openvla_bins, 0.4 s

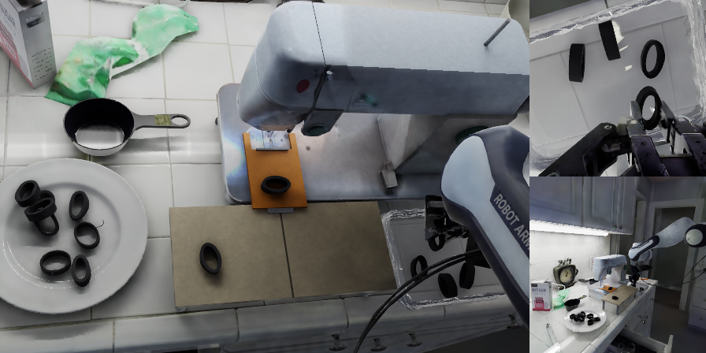R 254 83 784, -26 40 88, -96 -21 -18, 21. Camera 709, 25 -43 -87

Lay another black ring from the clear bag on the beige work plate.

129 127 127 127 127 128 1
